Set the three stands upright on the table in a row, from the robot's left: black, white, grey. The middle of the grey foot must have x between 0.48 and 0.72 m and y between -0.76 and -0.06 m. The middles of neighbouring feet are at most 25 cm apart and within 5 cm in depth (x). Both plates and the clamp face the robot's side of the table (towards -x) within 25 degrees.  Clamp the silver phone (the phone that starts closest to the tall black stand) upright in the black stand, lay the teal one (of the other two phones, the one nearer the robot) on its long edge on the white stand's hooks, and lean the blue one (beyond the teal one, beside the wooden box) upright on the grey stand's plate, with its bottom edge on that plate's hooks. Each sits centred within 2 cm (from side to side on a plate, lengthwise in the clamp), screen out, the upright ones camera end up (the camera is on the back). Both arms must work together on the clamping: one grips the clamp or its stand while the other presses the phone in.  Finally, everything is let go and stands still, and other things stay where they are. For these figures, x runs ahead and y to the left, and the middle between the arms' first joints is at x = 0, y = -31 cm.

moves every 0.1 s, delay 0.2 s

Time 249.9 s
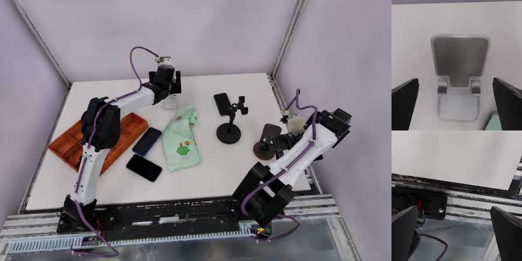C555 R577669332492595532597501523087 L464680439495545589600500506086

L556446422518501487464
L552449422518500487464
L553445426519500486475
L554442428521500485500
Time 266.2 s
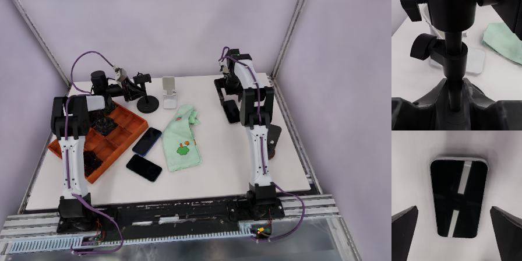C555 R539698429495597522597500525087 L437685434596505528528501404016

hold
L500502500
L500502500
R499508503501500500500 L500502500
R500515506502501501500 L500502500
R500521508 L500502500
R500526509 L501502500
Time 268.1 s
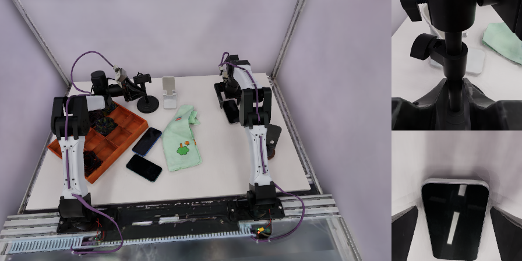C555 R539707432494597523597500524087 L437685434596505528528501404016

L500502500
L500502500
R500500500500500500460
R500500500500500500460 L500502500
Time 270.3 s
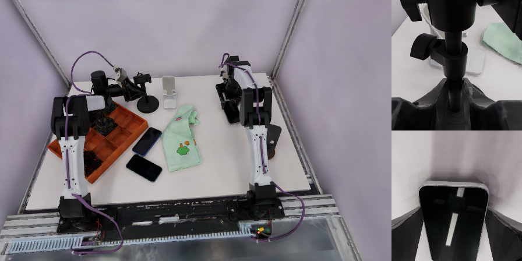C555 R539706431494597522597501524071 L437685434596505528528501404016

R435403466518508507490 L500502500
R430413467519508507490
R431418478524510508490
R436418486528513509490
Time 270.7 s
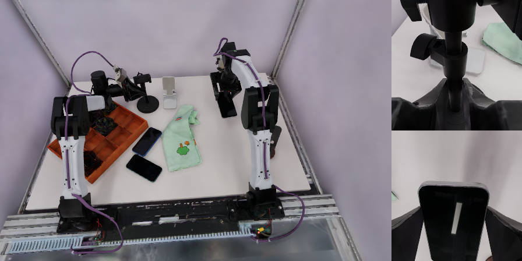C555 R526681422489594533598504521071 L437685434596505528528501404016

R436413492537515511490
R433405495544516514490
R429404492552515516490
R426401492557515519490
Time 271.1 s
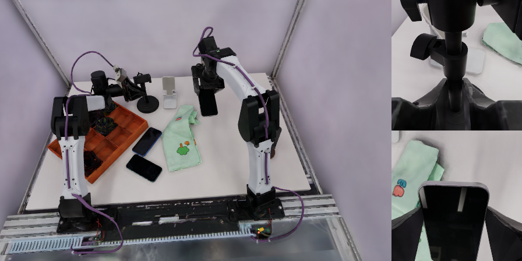C555 R504665414486584552598505518071 L437685434596505528528501404016

R431409491560515521490 L500502500
R437413492561517524490
R448431491558517523490
R457443489555518522490 L500502500
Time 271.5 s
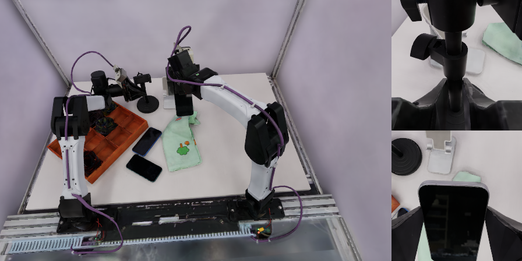C555 R480652405481554582598505519071 L437685434596505528528501404016

R464465487548516516490
R464488484542515511490 L500502500
R466512486532512506490
R470530486523509502490
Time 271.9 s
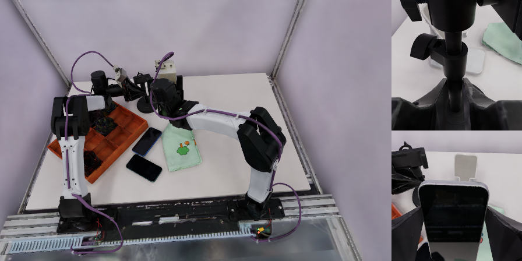C555 R465649402482517597598506517071 L437685434596505528528501404016

R484514490516507503490
R497484496512506508490 L500502500
R504457500511506513490
R504453500510505515490 L500502500
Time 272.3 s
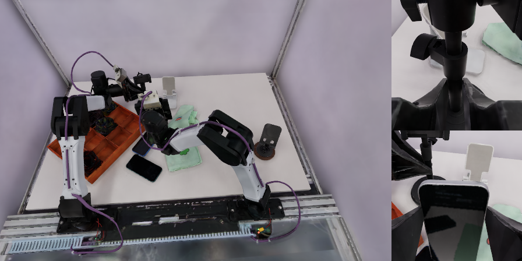C555 R455668398485504599599493516071 L437685434596505528528501404016

R503460499507504513490 L500502500
R502464499506503511490 L500502500
R501467499505502510490 L500502500
R500470500505501508490
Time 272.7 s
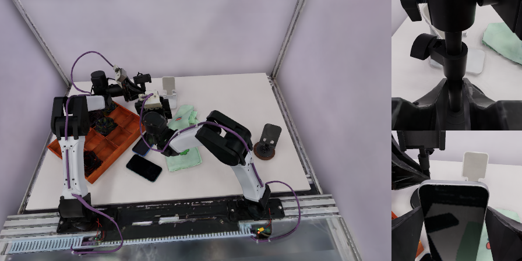C555 R456665398488498599599496512071 L437685434596505528528501404016

R499477500504500506490
R498487500502500503490
R498500500 L500502500
R497507499 L500502500
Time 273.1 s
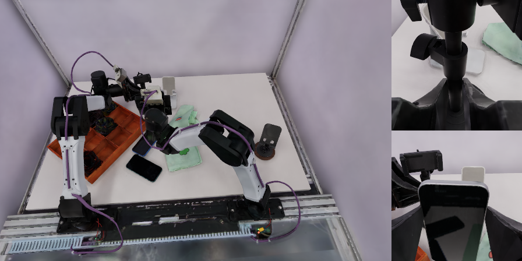C555 R457656399491492599599505509071 L437685434596505528528501404016

R497508499498499497490
R497508499498499497490 L500502500
R497508499498499498490 L500502500
R498507499 L501502500
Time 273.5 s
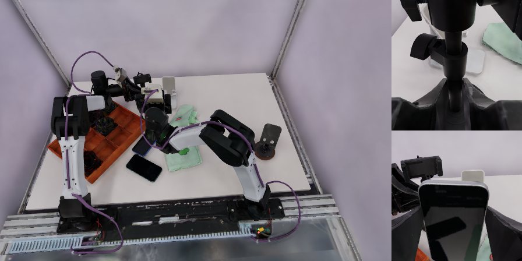C555 R457655399492491599599506509071 L437685434596505528528501404016

R498506499
R498505500
R498504499
R498503500 L499502500
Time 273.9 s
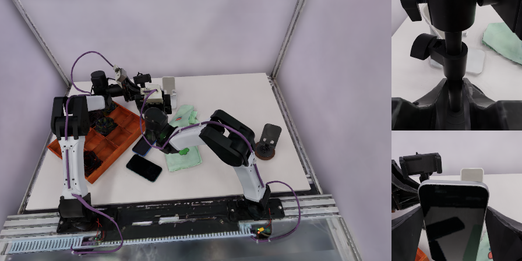C555 R457656399492493599600504509071 L437685434596505528528501404016

R498502499 L500502500
R498502500
R498502500
R499502500
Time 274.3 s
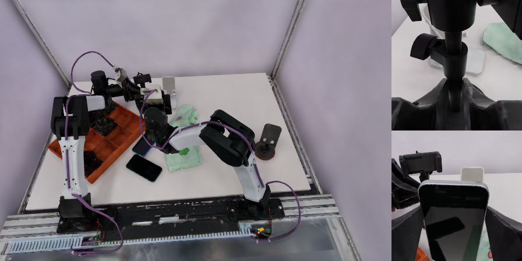C555 R457656398491493599600504509071 L437685434596505528528501404016

R499502500
R492496512501498499490 L499504500
R485490523502497499490 L499506499498500500490
R481486534502497499490 L499507499497500500490
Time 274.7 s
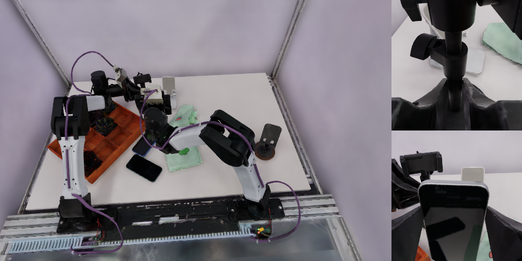C555 R456656398491493599599505509071 L437685434596505528528501404016

R483488541 L500509499496500500490
R489492544499501497490 L500511499495500500490
R490495545498502496490 L500512498494499500490
R488496543498502496490 L500513498494499500490
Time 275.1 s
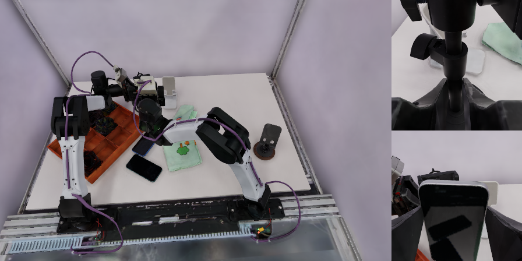C555 R449650406488490599599507513071 L437685434596505528528501404016

R487496542498502496490 L499515498493499500490
R491502535498501496490 L499520498491498500490
R495507529498501496490 L499525497489498500490
R498511523498501496490 L500530496487497500490
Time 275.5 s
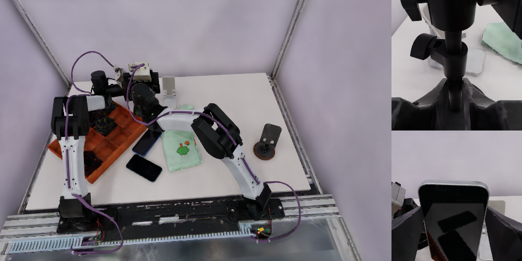C555 R444645418490489599599507511071 L437685434596505527527501404016

R497510522498501497490 L499536496484497500490
R498507518 L499539494483497500490
R500506515 L500542493481497500490
R502507513 L501545490480498500490
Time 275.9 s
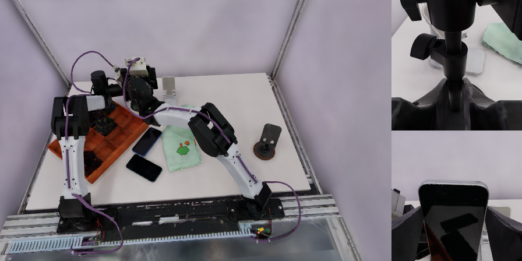C555 R441646423490491599599505511072 L437685434596505528528501404016

R503507513 L502549488478498500490
R490504506501496503490 L506548488479499500490
R477501499502491505490 L511547488480499500490
R465498492503487507490 L515546487481499500490
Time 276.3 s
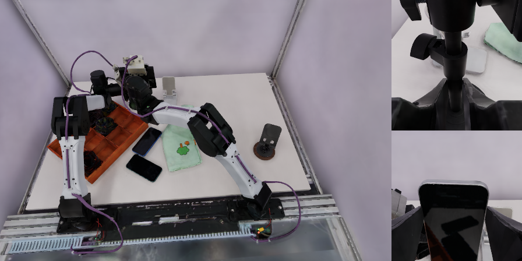C555 R440646424490492599599504510071 L436685435596505528528501404016

R456494487504483509490 L518545487482500501490
R460494486504485508490 L518545487482499501490
R469492486503489506490 L518545488482499501490
R478490488503493506490 L518545489481499501490
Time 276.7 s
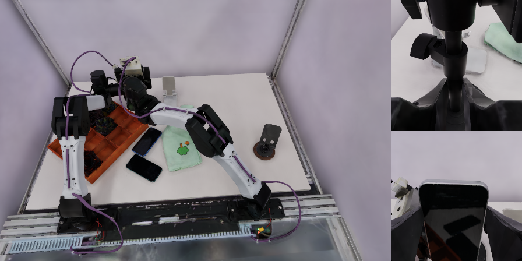C555 R433646422481490598598508520071 L436685435596505528528501404016

R483489491503495506490 L518545489482498501490
R489492496503495505490 L519545488482499501490
R492495500502494505490 L519544487482500501490
R496496503502491504490 L520544485482501500490
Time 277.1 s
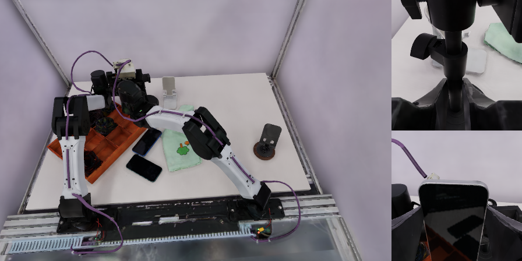C555 R425645418473488596595511529071 L437685435596505528528501404016

R499496505503489505490 L521543483482503500490
R503497506503487504490 L522543481482504500490
R508495508503487505490 L522542479482505500490
R513485510504488506490 L522542478483506500490
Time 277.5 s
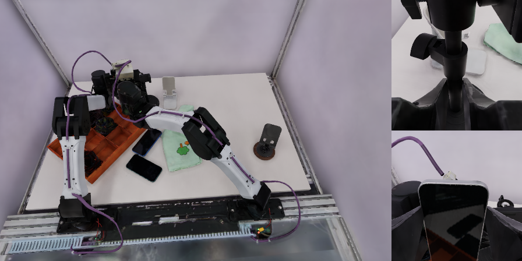C555 R421646416464488592592512538071 L437685435596505527527501404016

R515471509506488508490 L522542476482507500490
R521464510507494508490 L523537472484510499490
R527461513507501508490 L523533468485513498490
R534464517506508506490 L523529464487515498490
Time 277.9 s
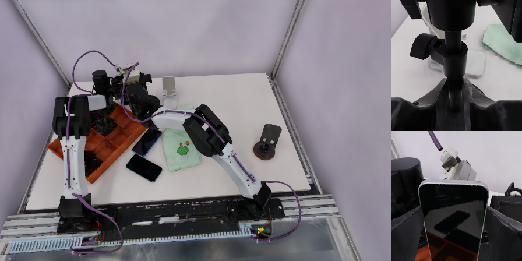C555 R422655419452493588587511548071 L438685435596505526526501403016

R541470523506513504490 L521525462488517497490
R543473525505516503490 L518524464488516498490
R546474528505520503490 L515522465489515498490
R548476530504523502490 L513521466489515497490
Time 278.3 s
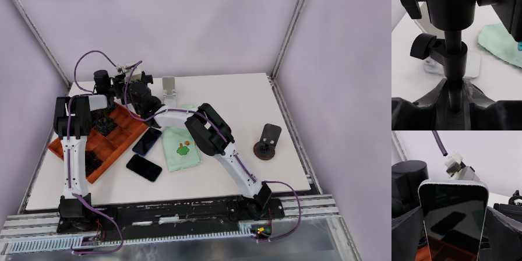C555 R422654419450492586585512551071 L440685433597505523523501403016

R551478533504526501490 L511520466489514497490
R550477530504525500490 L504515476492508497490
R549476529504523500490 L497510487494502498490
R547476527504522499490 L491506497496497499490
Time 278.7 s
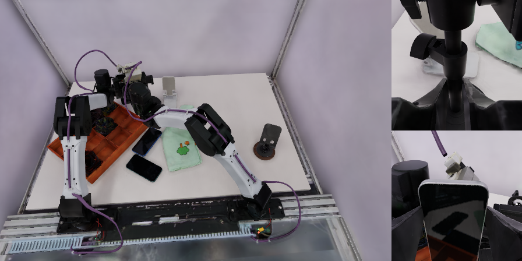C555 R423653419452492588587512548071 L440685433598505521521502402016

R546476525504520499490 L485501507499492500490
R546476525504520499490 L487501506499493500490
R546476525504520499490 L487502505498493500490
R546476525504520499490 L487502505498494501490
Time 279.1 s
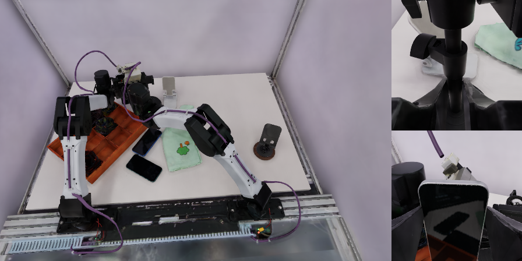C555 R423653418454492589588512546071 L440685433598504521521502402016

R546476525504520500490 L487502505498494501490
R546476526504520500490 L488502504498494501490
R546476526504519500490 L488501505499494501490
R546476526504519500490 L488501505499494501490
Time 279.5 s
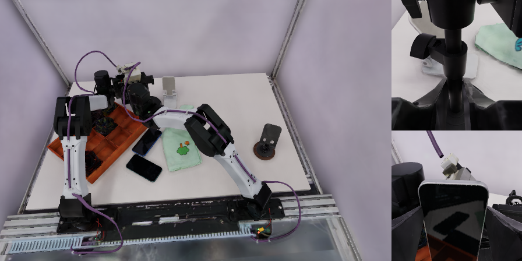C555 R423653418454492589588511546071 L440685433597504522522501402016

R546476525504519500490 L487501504498494501490
R532478517503514500490 L487502504498494501490
R518480508501507500490 L487502504498494501490
R510481502500504500490 L488502504498494501490
R502482497500500500490 L487502504498494501490
R507482489 L487502504498494501490
R512482480 L487502504498494501490
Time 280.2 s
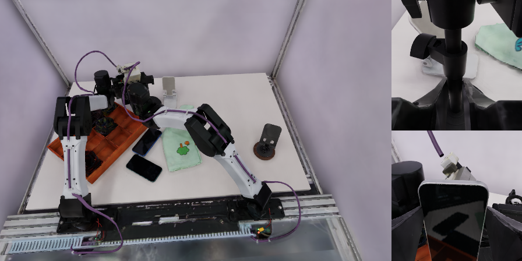C555 R423654418454493589588510546071 L441685433597504522522501402016

R520483468501502502490 L488488506504495501490
R526482460502503503490 L488475508510496500490
R536486463503512504490 L489462509516497500490
R540490466505517504490 L490450511521499500490
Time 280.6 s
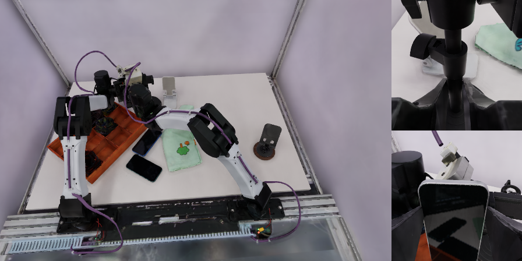C555 R427655414454497589588508546071 L440685433597504522522501402016

R546496472506525502490 L491447511523499501490
R552504478505530500490 L493445511524499501490
R550504485505530500490 L497445510524500501490
R547501488504527501490 L499445509524501501490
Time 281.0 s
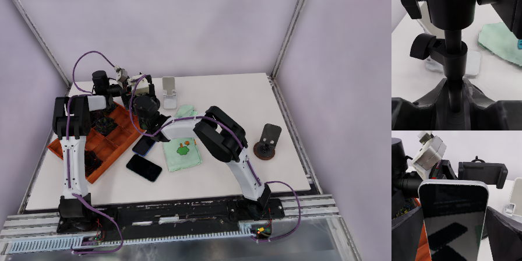C555 R438657404467497594594505533071 L438685433597504524524501403016

R533494491504519502490 L499455508519500501490
R520494492503511502490 L499465507515499501490
R509494492502505502490 L499473506511499501490
R503496492 L499480504508498501490
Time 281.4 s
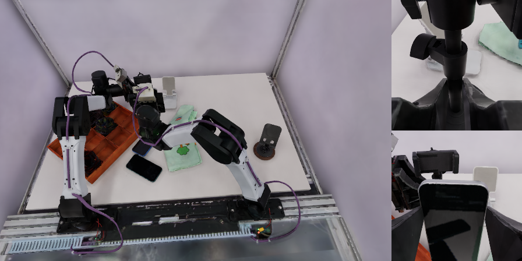C555 R450659403490494599599502510071 L438685433597504524524502403016

R501498492 L499486503505498501490
R500499492 L499493503502497501490
R499499492 L498497502500497501490
R499497495 L498502501498497501490
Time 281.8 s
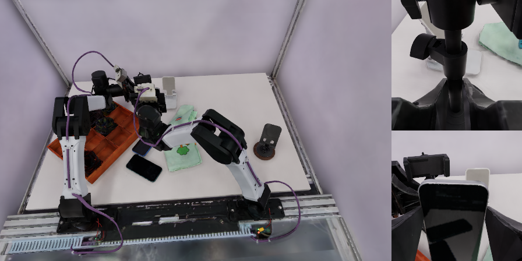C555 R452658402494493600600504506071 L438685433597504524524501403016

R500495498 L499502501498497501490
R501495500 L498501501499497501490
R501498501 L498501501499497501490
L498501501499497501490
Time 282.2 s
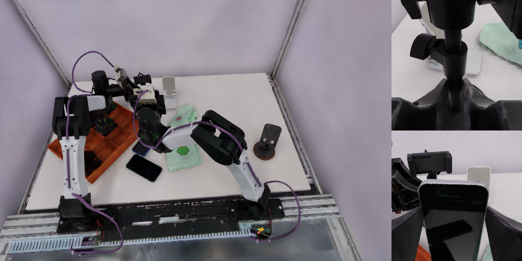C555 R451658400493492599600504507071 L438685433597504525524501403016

R500503501 L498501501499497501490
R500503501 L499501501499497501490
R500503501 L499501501499497501490
R500503501 L498501501499497501490
R500503501 L498501501499497501490
R500503501 L498501501499497501490
R500503501 L499501501499497501490
R500503501 L498501501499497501490
R500503501 L498501501499497501490
R500503501 L499501501499497501490
R500503500 L499501501499497501490
R499503500 L498501501499497501490
R499503500 L498501501499497501490
R499502500 L498501501499497501490
R499502500 L499500501499497501490
R499502500 L498501501499497501490
L498501501499497501490
hold
L498500501499497501490
R497497511500500499490 L498501501499497501490
R494492522501500498490 L498501501499497501490
R488483537 L498501501499497501490
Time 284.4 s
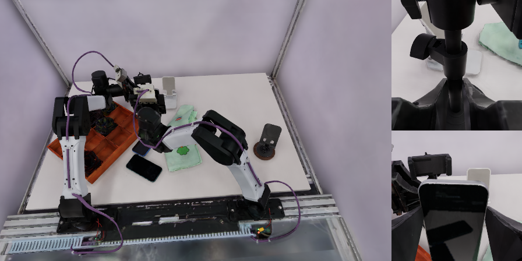C555 R451657400493492599600504507071 L438685433597504525524501403016

R484476551502500499490 L499501501499497501490
R484478551502500498490 L499501501499497501490
R484484546501500498490 L498501501499497501490
R485495534500499497490 L498501501499497501490
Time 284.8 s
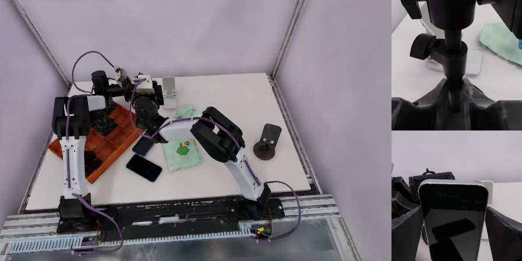C555 R449651410495490599600505505071 L438685433597504525524501403016

R484502526500498497490 L498501501499497501490
R487503521 L499500501499497501490
R489500519501500500490 L498501501499497501490
R493497514 L498501501499497501490
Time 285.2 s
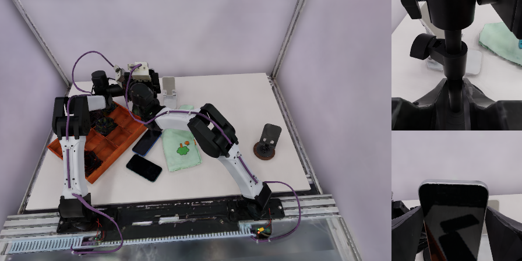C555 R446649421496490599600504504071 L438685433597504525524501403016

R495494510
R498495505 L499500501499497501490
R499494505 L499501501499497501490
R499495505 L498501501499497501490
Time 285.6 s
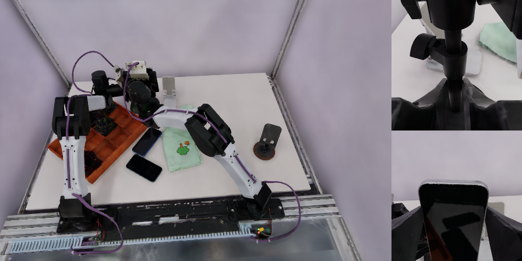C555 R444650424496490599600503504071 L438685433597504525524501403016

R499495505 L498501501499497501490
R499495504 L498500501499497501490
R500497503 L498501501499497501490
R500498502 L498501501499497501490
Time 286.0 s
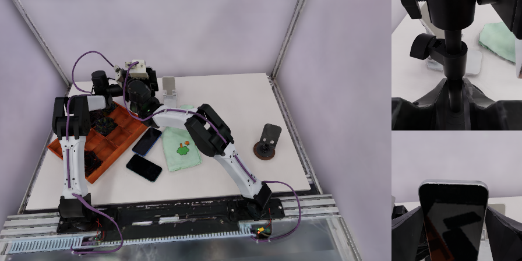C555 R443649424497490599600504504071 L438685433597504525525501403016

hold
L498501501499497501490
L499501501499497501490
hold
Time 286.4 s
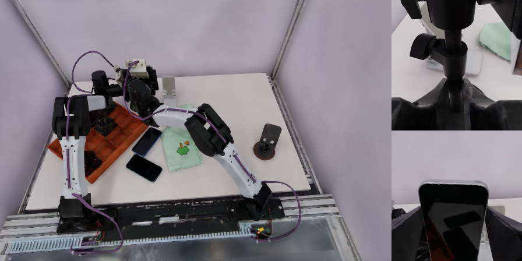C555 R443649425497489599600504504071 L438685433597504525525501403016

R497500501501498500490 L499509498495497501490
R494500502501497501490 L500517496491498501490
R487498500501495502490 L502525495488497501490
R481497497502493503490 L503533493484497501490
R472494493502490505490 L507532492485498500490
R465493488503487506490 L511531491486499500490
R459491485503484507490 L514531490486500500490
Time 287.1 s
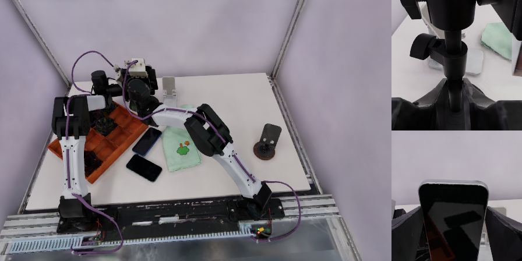C555 R442648426496489599600503504071 L437685434596504526526501403016

R453490481504481508490 L518530489487501500490
R451489479504480509490 L518530489487501500490
R448488476504479509490 L519531489487501501490
R446488473504479509490 L519530489488501501490
